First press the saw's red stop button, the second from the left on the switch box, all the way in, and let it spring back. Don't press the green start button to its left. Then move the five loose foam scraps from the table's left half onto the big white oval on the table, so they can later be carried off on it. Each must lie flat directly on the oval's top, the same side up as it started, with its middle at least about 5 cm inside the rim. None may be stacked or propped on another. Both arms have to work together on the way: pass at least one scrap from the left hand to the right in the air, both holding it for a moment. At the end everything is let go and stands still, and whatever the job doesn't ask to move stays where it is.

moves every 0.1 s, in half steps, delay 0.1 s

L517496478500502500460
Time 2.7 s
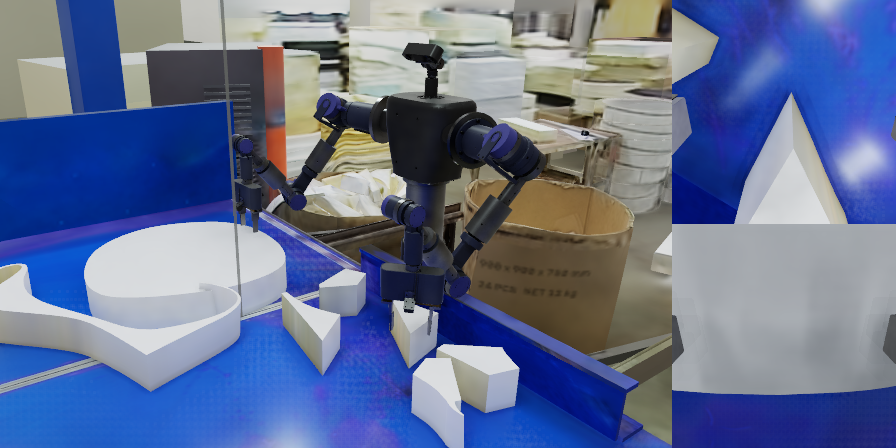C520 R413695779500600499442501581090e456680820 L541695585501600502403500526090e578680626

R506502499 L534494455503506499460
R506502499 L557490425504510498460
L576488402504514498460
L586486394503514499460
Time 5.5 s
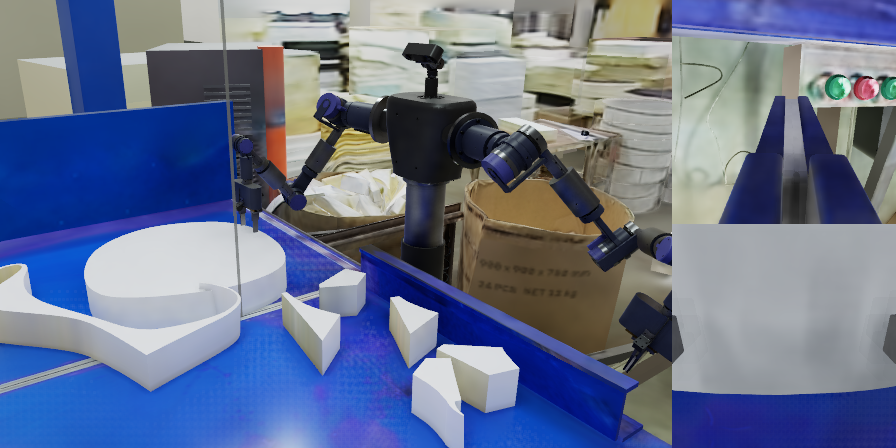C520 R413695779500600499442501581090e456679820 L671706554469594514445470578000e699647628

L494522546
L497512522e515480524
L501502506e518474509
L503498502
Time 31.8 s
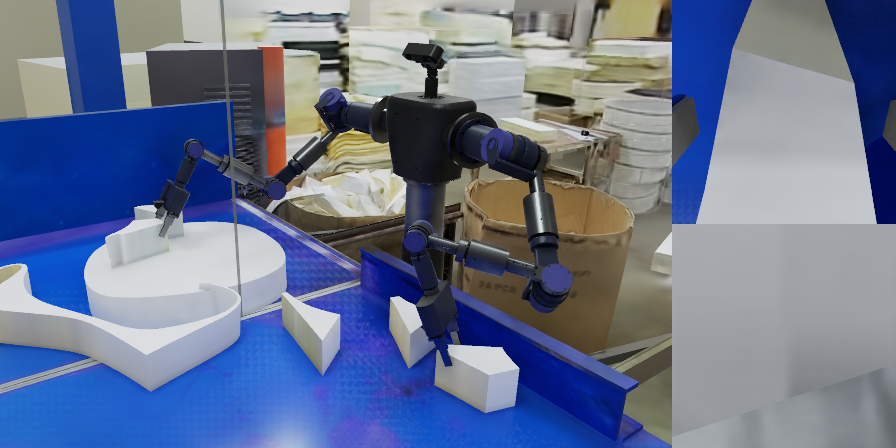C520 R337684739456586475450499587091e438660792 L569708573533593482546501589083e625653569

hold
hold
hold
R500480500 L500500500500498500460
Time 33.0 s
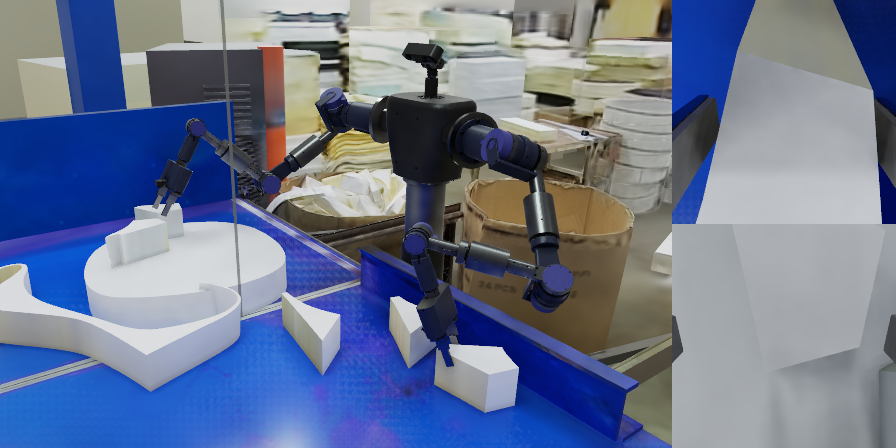C520 R343664736458586471445501583091e434655787 L569709573533593483546501589063e625653569

R597512454494474498500 L499460502
R599520455493472500500 L470446506500504500490
R599522455492472502500 L443440510500506500490
R599526455492472502500 L410438517501510503490
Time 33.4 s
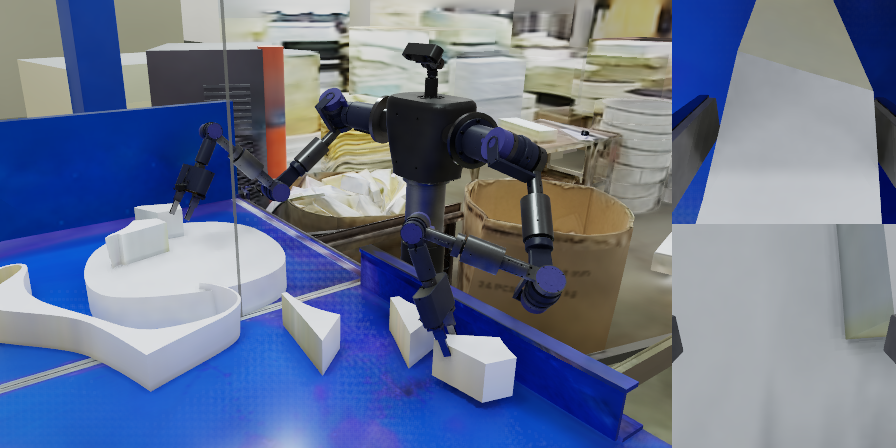C520 R363666726464584459429504571091e443662788 L565700573533593482547500588063e618654570

R599526455492472502500 L388440525501514503490
R598526457492472502500 L382444530499518502490
R600526458492472502500 L379448535499518502490
R598524457489472502500 L382450545502518501490
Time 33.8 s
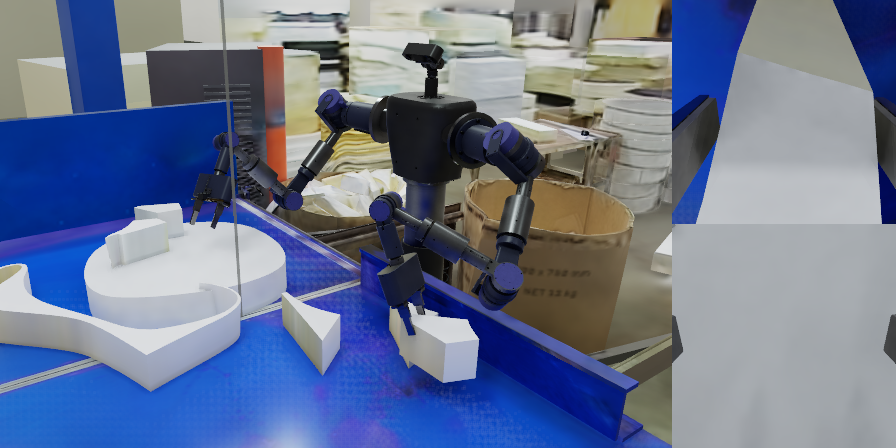C520 R384671717474581447416507553091e455671789 L542688579530593479556501583063e593652573

R599522455489472502500 L383450547502520501490
R601522456489472502500 L389452559499524502490
R598518459486472503500 L395452570499526502490
R597518461486472503500 L405456586500528500490
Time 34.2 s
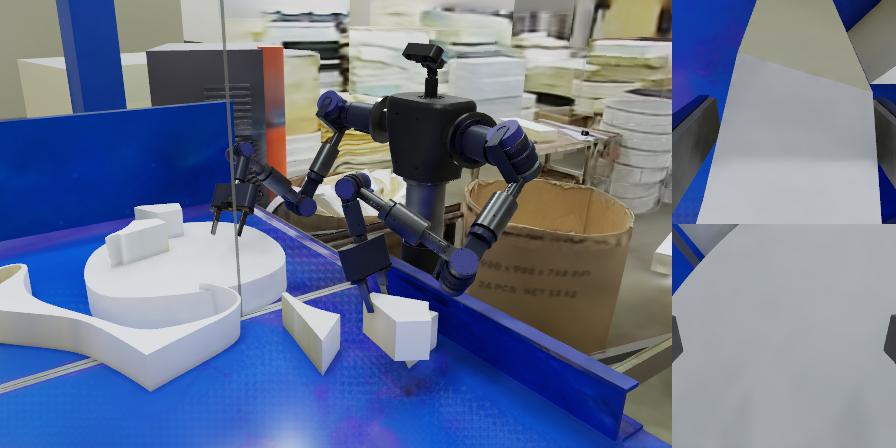C520 R405675707484575436406509533091e468678792 L518679590526593474569501573063e568645581

R597516461484472502500 L416462595500528500490
R598514459482470502500e551522528 L424470605499526502490
R598514459482470502500e548520529 L429474611499524502490e422462568
R596512463482472502500 L434480612500522500490e428462573
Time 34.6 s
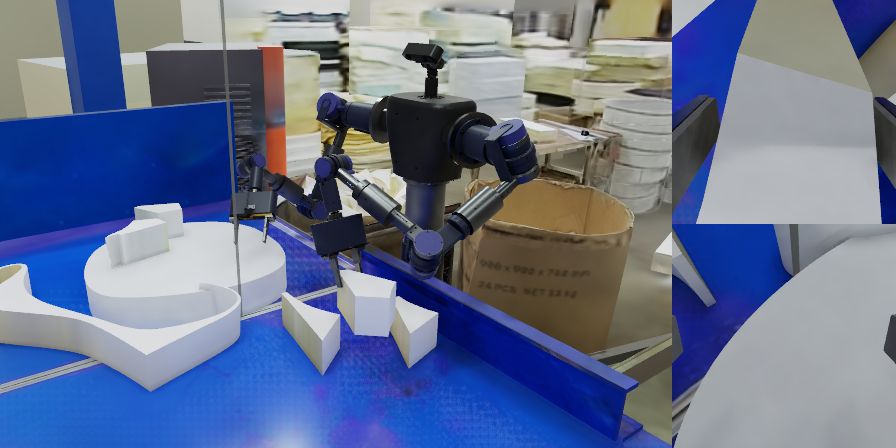C520 R426679698498566425401509510091e480683797 L501671611521593469582501558063e549639594

R593512463482472502500 L432484611500518500490
R591512464479470503500 L433492616500516500490
R590512466477470502500 L438496617500516500490
R584512471477472502500 L441504619500514500490
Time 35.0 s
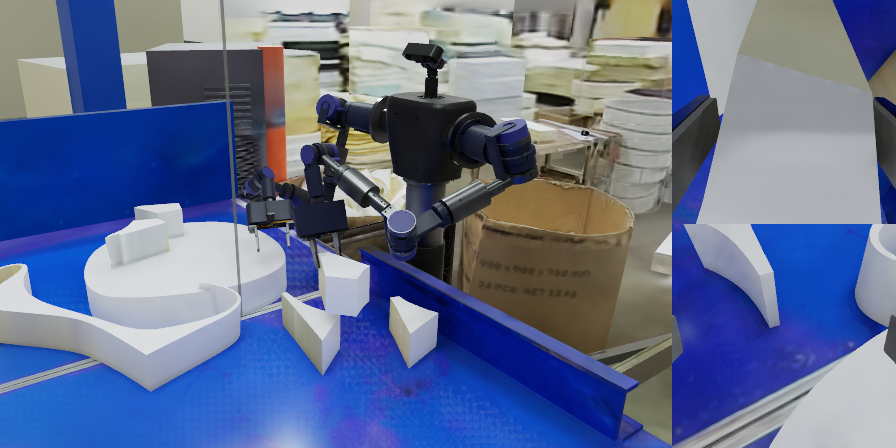C520 R446681690515554417401506486091e490686801 L487669635517593467588501547063e535631612

R581512472476472501500 L444508621500510500490
R562510478479476498500 L455510609500508500490
R551508484482480498500 L462512602500508500490
R531504489487488498500 L474510572
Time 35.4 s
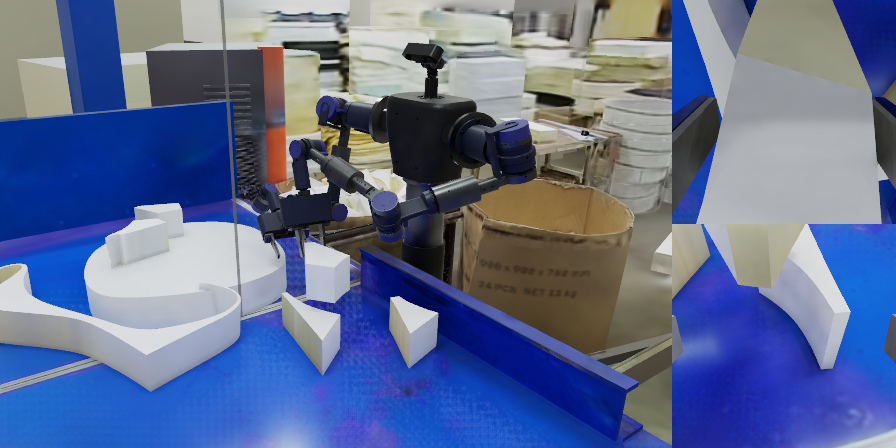C520 R460683685530541414405501467091e497687804 L477671656515593466591501541063e527625630

R518504495492492497500 L485506548
R508502498496496499500e492502509 L494502524
Re492502509 L498498506e497490501
Le498492496
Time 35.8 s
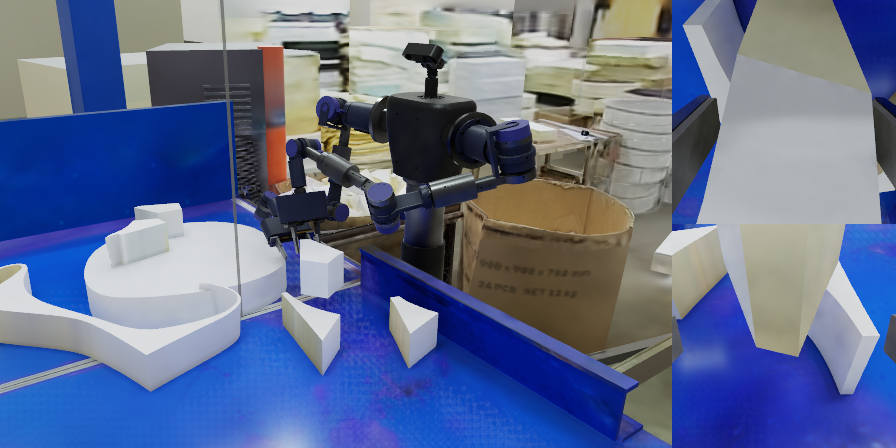C520 R466683683537534414408500460091e498687804 L473673667514593465592501539063e525622640

hold
hold
hold
hold
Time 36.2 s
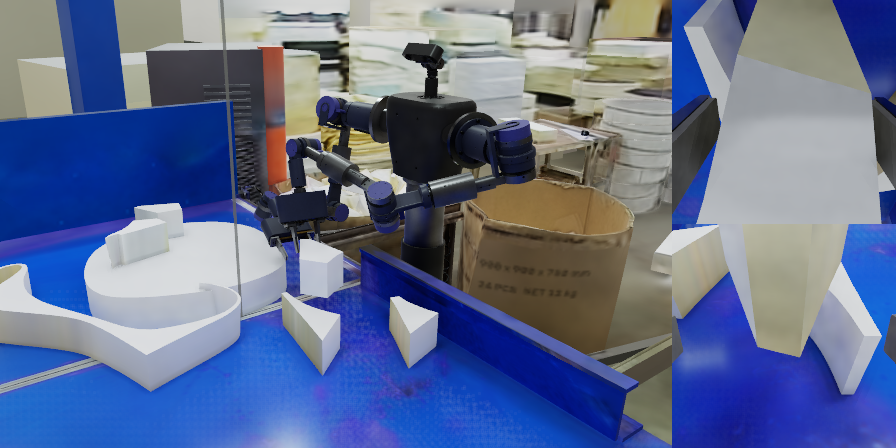C520 R467683683537534414408500460091e498688805 L473673667514593465592501539063e525621640

hold
R506502487
R513506473
R520508458
R525510447500502500500
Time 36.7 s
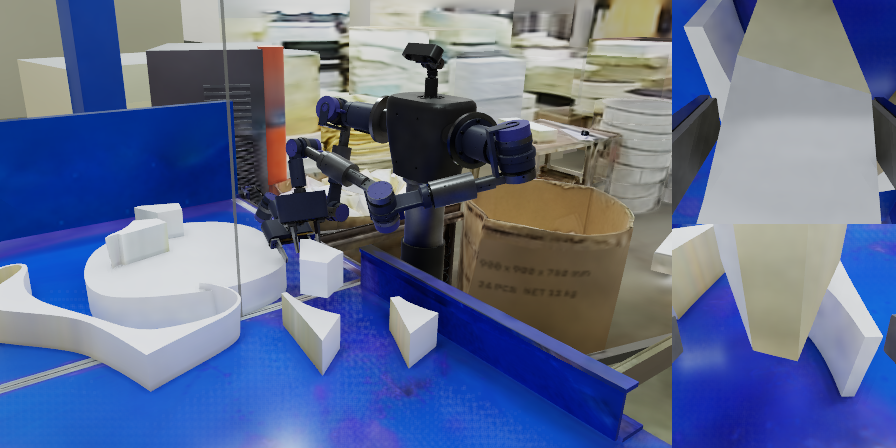C520 R467684681537535414408500461091e498687804 L473673667514593465592501539063e525621640

R523508450
R518506462e492498490
R511504472e484500499
R508504481
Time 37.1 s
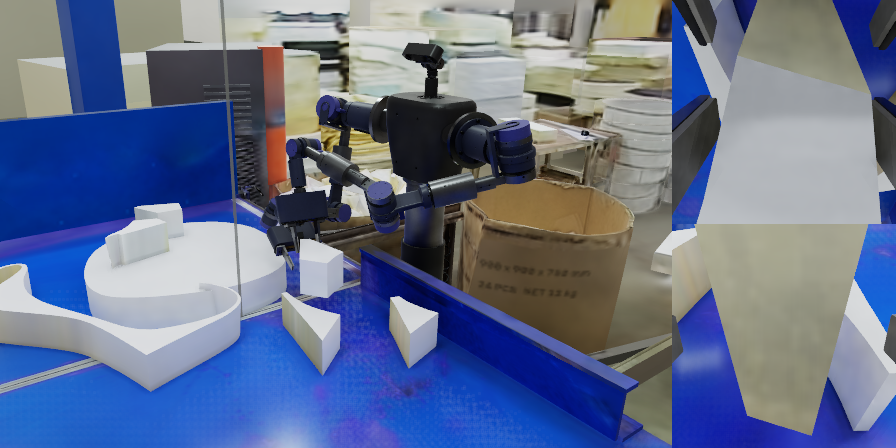C520 R472686670536534413408500462091e500686799 L473673667514593465592501539063e525621640

R504502491500500500460
R501500498500500500460
R500500500500500500460e486504510
R500500500500500500460e484504513
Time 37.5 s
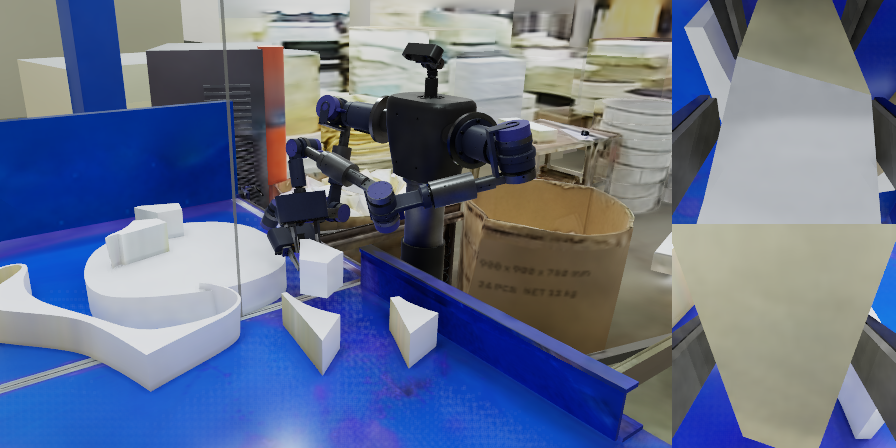C520 R473687668536534413408500462054e499686799 L473673667514593465592501539063e525621640

R497500501500500500460
R498500499500500500460
R500500500500500500460
hold
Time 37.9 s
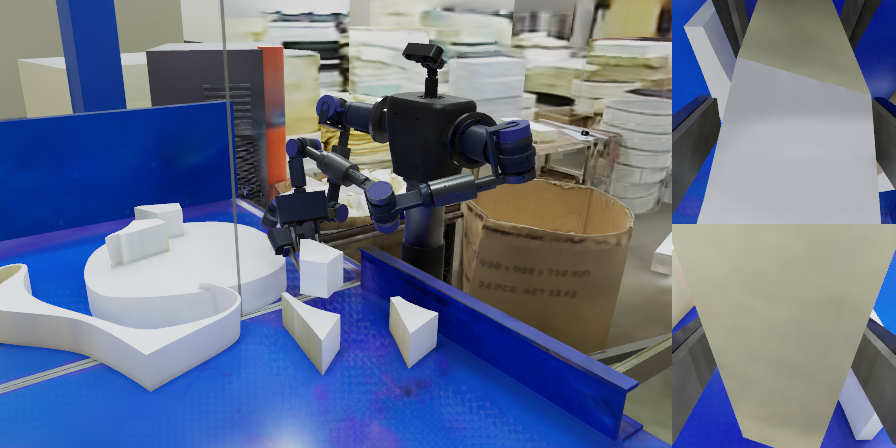C520 R473687668536534413408500462053e497687800 L473673667514593465592501539063e525621640

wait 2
L500500500501500498529
L500500500501500498529
L500500500500500500520
hold
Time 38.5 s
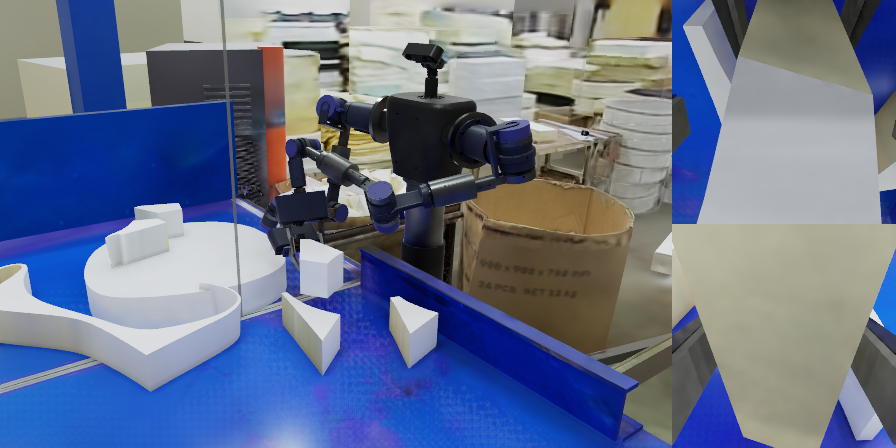C520 R473687668536534413408500462053e497687800 L473673667514593465592501539091e525621640

L500480500e493472488
Re489502510 L500462500e489460488
R500498500e486502510 L500434500
L501412498
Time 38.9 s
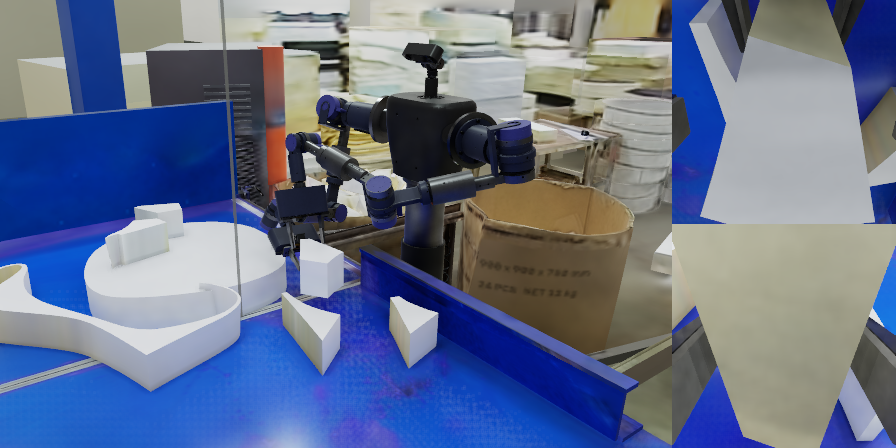C520 R473687668536534413408500462053e496687801 L473667667514593465592500539091e524615639

R487498523 L508412488503502499500
R472498546 L516418479506504499500
R448498579500504500490 L529444464508506498500
R432498604500506500490 L538466453511508498500e510496423
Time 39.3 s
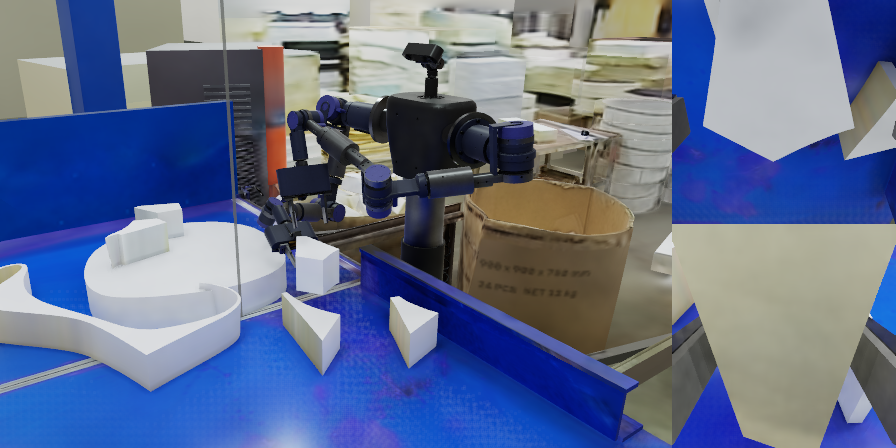C520 R468686674535534413407500462053e494688806 L476650664514594467593499537091e523608634

R423502617502508501490 L553494437515510495500e524522401
R424502615502508501490 L562516424516512494500
R425502614500506500490 L564532420517512497500
R424502613500506500490 L565542426518512498500
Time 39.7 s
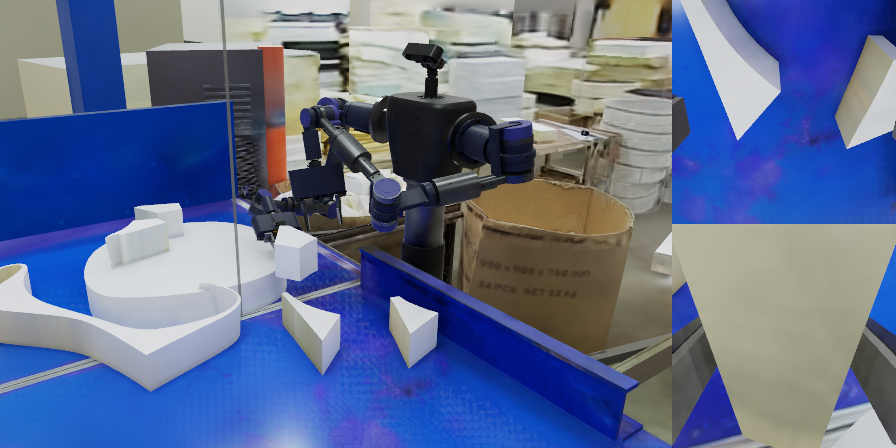C520 R454686695531534411406500467053e490689820 L485648653515596475595493530091e527612617

R423502614500508500490 L564548427519512496500
R425502614500508500490e485492562 L563552429518514495500
R424500613500508500490e484490557 L565554430519514496500
R425498611500508500490 L566554436521514497500
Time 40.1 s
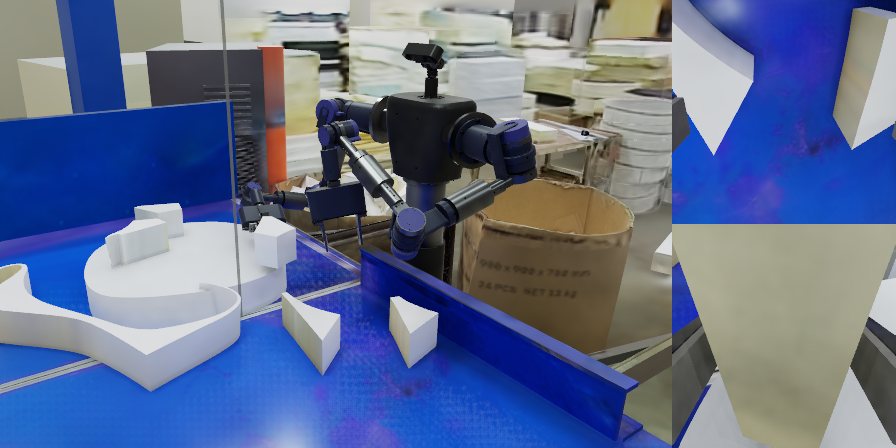C520 R436686723525534409404499473053e486688836 L501659635515598489598487516091e542628595

R422496612501510498490 L569556435520514499500
R420494610501510498490 L568556440522516500500
R420490610500512500490 L570556441524516499500
R418488611500512500490 L572556442526518500500e618554451
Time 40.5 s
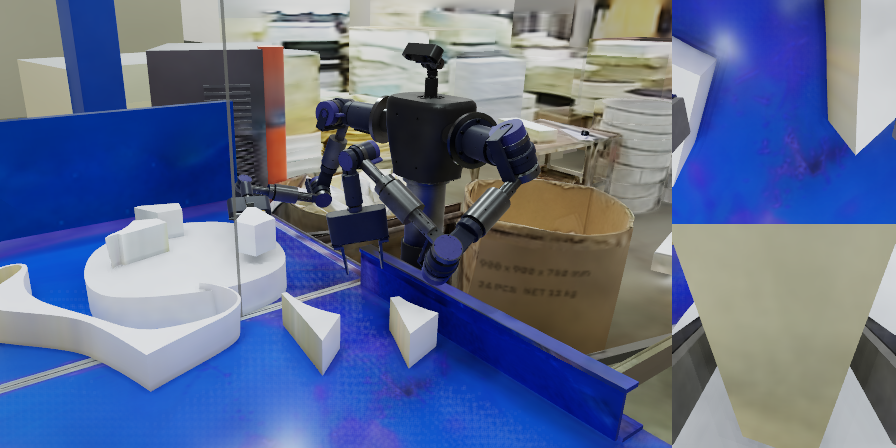C520 R418685748519534408402500480053e481685848 L515671622516599503599484500091e563639580

R420488608500512500490e471482536 L574554441525516502500e625550460
R420486608500514500490e472482532 L573552443524516504500
R416488610500516500490 L576550442524516506500
R415490607502516501490 L575546444524512506500
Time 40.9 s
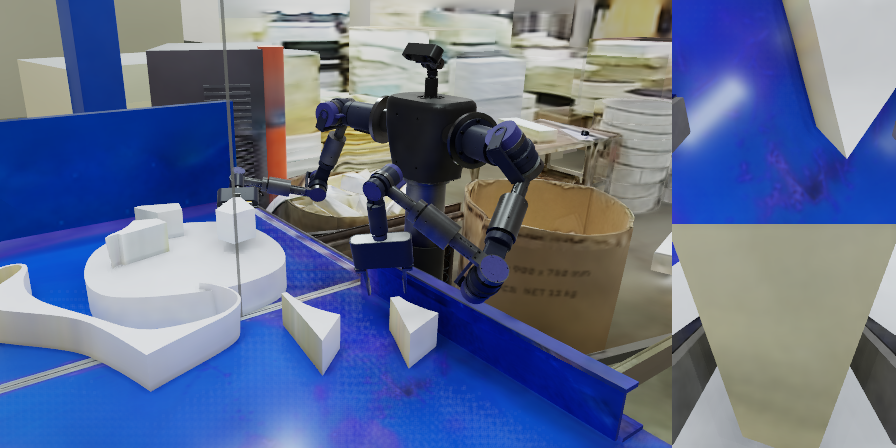C520 R401684772509534406400500491053e476681857 L530682610514597520598489483091e589648570

R419500602500514500490 L567542453520510506500
R422510597500514500490 L557538464517508507500e598516497
R443528568501510498490 L539528478513504506500e568516506
R468542539501506498490e485496497 L528518487509502504500
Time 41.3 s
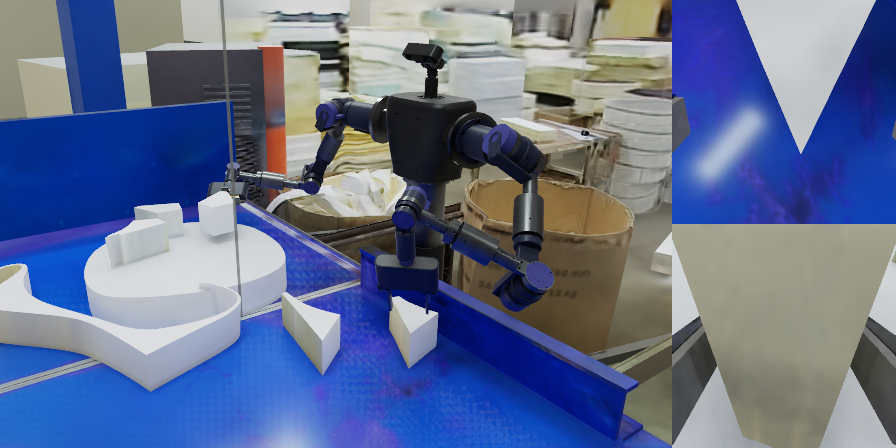C520 R384686793499534406400500501053e471676865 L543690602511594533596498474091e612650566

R483538515e493502488 L513508494
R494532501 L504502498
R497514498
R497500498
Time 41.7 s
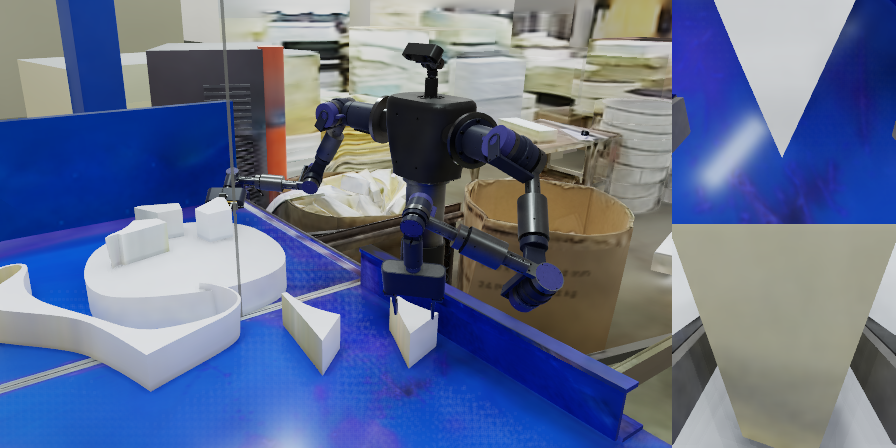C520 R382693798497535406400500503053e470676864 L546692600510593536596500473091e617651567

R497496498
R498496496
R499496497
hold
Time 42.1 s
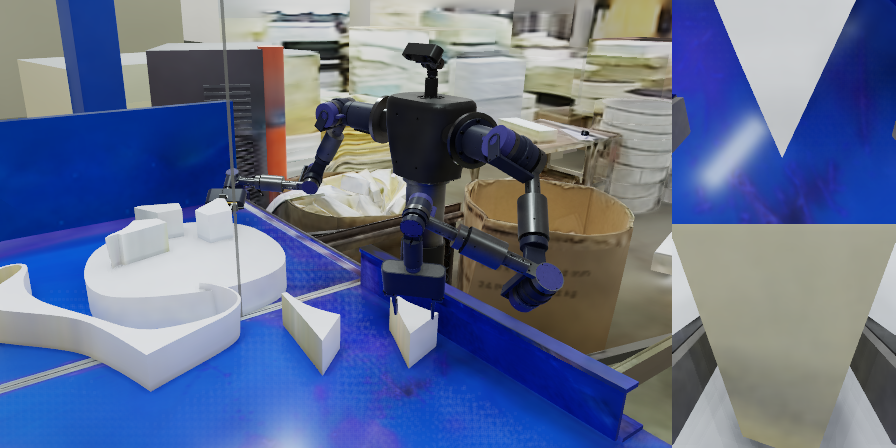C520 R382694798497535406400500503053e470676864 L546692601510593536596500473091e618651567

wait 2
R500500500 L500514514
R500502500 L501528527
R500502500500500500539 L505556529
R500500500500500500539 L504578527
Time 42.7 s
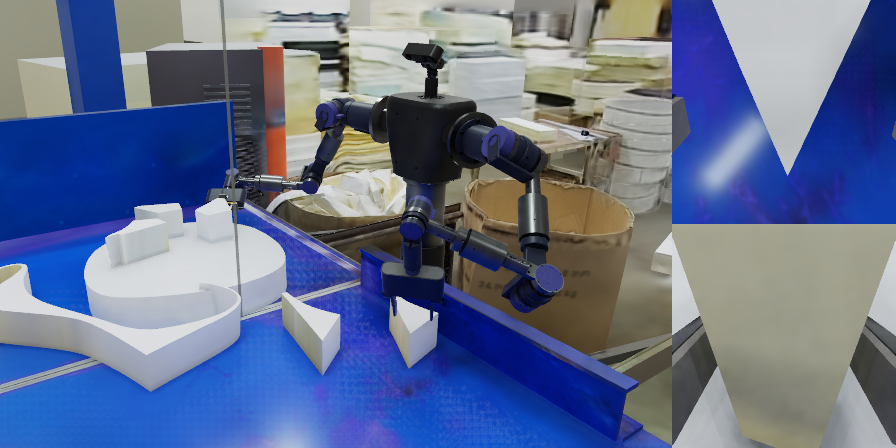C520 R382694797497535406400500503057e470676864 L546696603510593536596501473091e619653568

R500498500500500500527 L503572517
R500498500500500500505 L503560507e511526524
R500500500 L502542501e506522520
L502528501
